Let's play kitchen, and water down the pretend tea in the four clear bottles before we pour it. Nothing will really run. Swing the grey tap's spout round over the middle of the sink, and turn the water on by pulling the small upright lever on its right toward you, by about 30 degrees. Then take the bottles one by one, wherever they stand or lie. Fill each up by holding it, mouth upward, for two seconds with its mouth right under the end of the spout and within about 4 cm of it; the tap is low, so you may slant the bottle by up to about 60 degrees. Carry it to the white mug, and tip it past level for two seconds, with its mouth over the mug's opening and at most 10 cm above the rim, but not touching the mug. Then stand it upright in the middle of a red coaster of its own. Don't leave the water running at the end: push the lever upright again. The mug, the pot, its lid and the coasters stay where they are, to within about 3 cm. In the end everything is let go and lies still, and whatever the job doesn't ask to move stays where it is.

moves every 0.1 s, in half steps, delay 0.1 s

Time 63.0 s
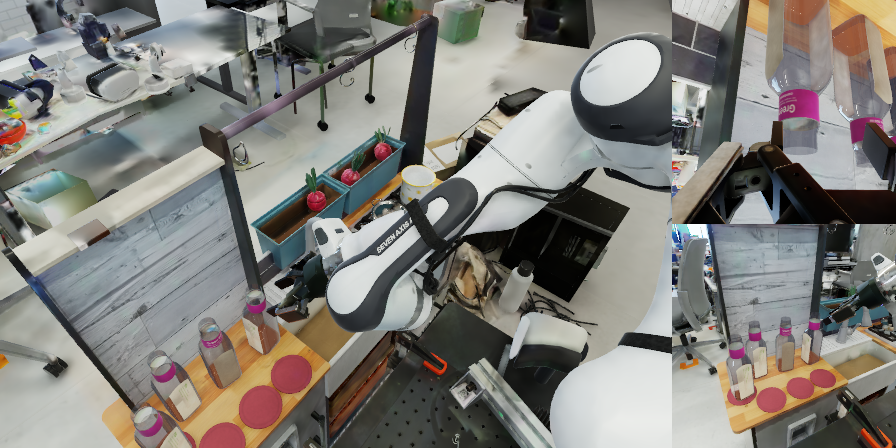C546 R467684376428569512485501401062e584568352

R495502517496500494500
R497502518496502494500
R497502512496500494500
R500504506496500494500
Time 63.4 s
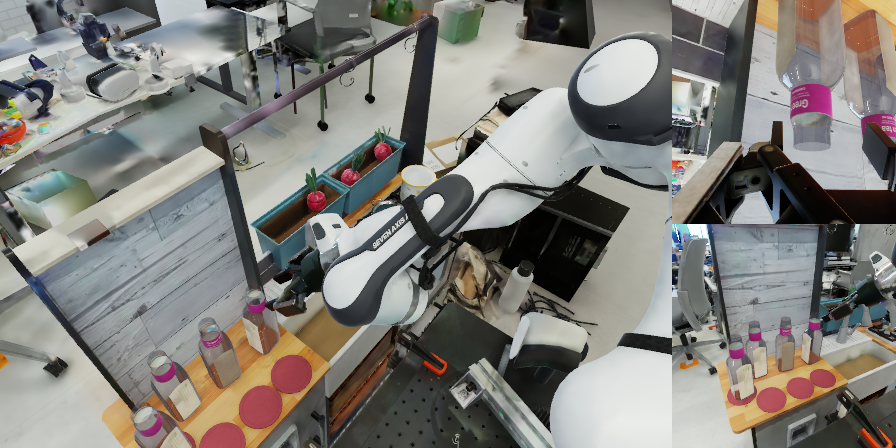C546 R466684379429569513483501401062e583568352

R502506501496498494500
R503506497495498496500
R505506498495498496500
R505506498495498496500
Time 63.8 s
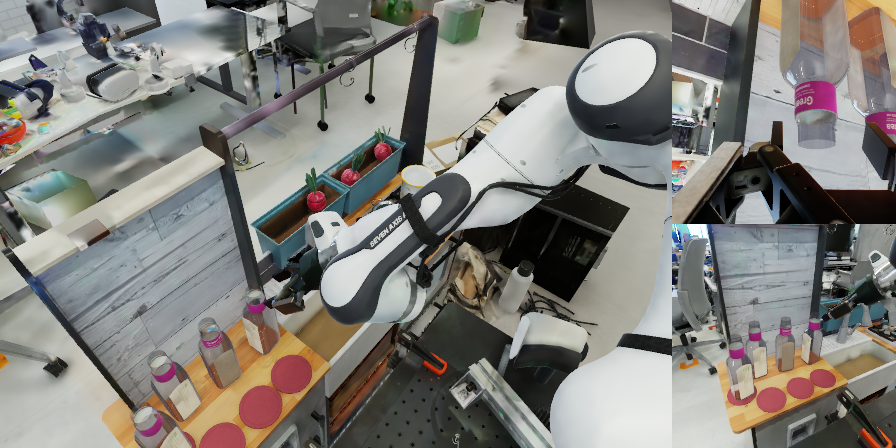C546 R466684379429569513483501401062e583568352

R504504500
R504502500
hold
hold
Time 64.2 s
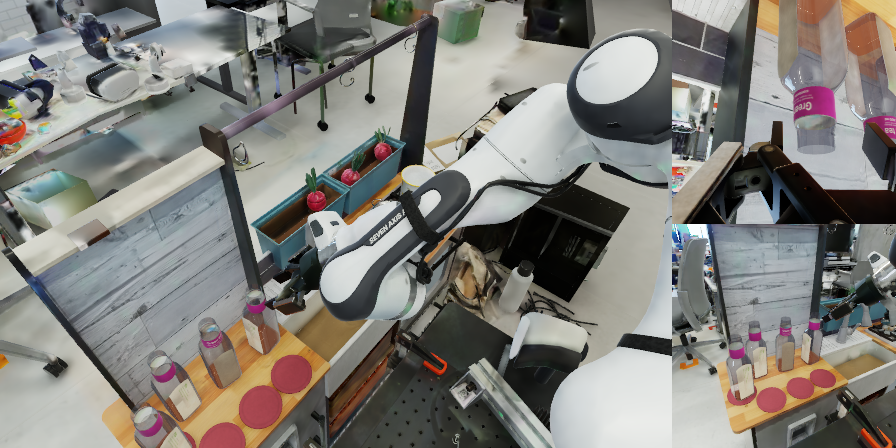C546 R467685379430571511484500401062e582567352

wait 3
R489514500
R478528501
R464542502
R452552506
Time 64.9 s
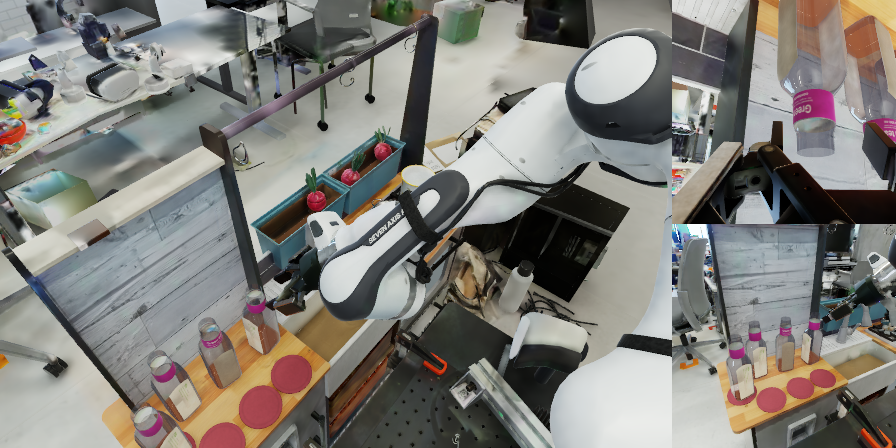C546 R466686379431572511484500401062e581568352

R444556509
R441558510
R445556512
R449556513
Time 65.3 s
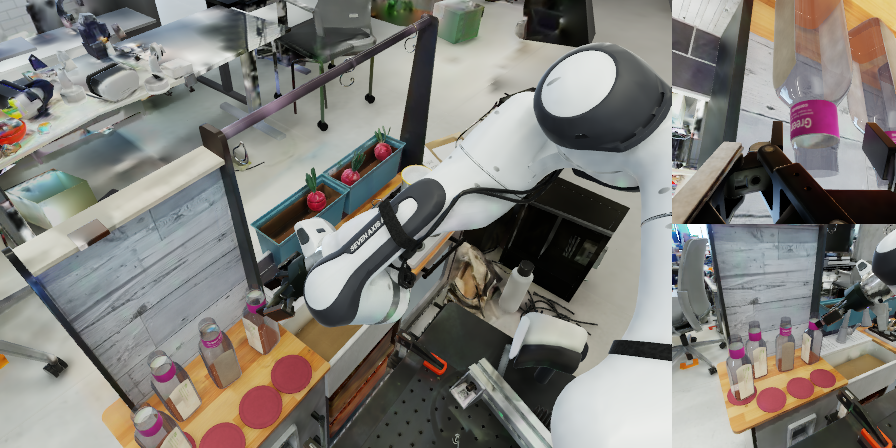C546 R460692379431572510485499401062e575572354

R462544512
R475534509
R484524506
R491518505
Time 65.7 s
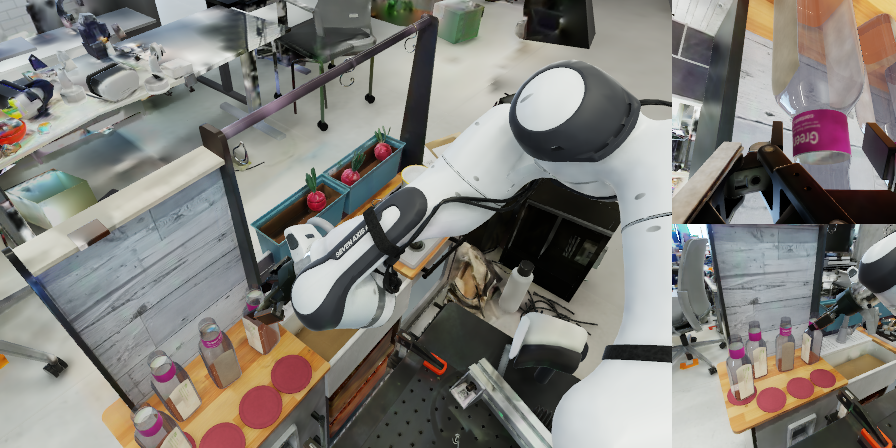C546 R456695380431572510485499401062e571576355

R494516504503502503460
R492516503503502503460
R493516501503502503460
R494512500503500503460
